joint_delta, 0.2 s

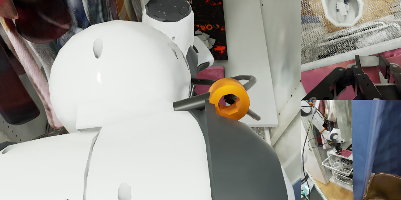R joints 38 24 -20 -127 13 147 7, 508 160 42, -5 -1 -100, -2 100 -1, 35. Camera 149 61 869, 41 15 -90, 31 -95 -2

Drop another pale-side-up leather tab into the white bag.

R501431487351481562456465
